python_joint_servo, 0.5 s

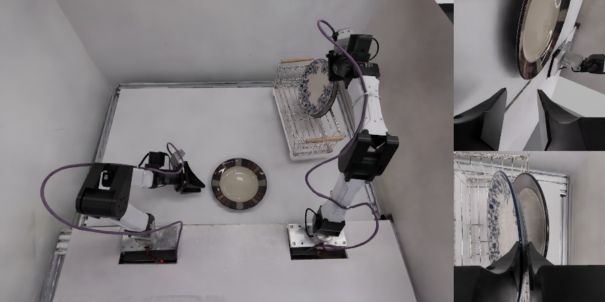R joints -8 109 114 -39 -3 -14, 529 -376 313, 81 -6 -58, 5 -98 17, 8. L joints -8 87 19 8 56 -34, 184 127 65, 16 -86 -49, 11 -48 87, 36. Camera -164 30 976, 48 -1 -87, -2 -100 0
right.servo_j([-0.146, 1.911, 1.988, -0.687, -0.060, -0.245])
right.gripper.move(0.008)
left.servo_j([-0.148, 1.519, 0.340, 0.135, 0.969, -0.602])
left.gripper.move(0.036)

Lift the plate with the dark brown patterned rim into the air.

right.servo_j([-0.129, 1.941, 1.948, -0.586, 0.003, -0.279])
right.gripper.move(0.000)
left.servo_j([-0.148, 1.519, 0.340, 0.128, 0.969, -0.602])
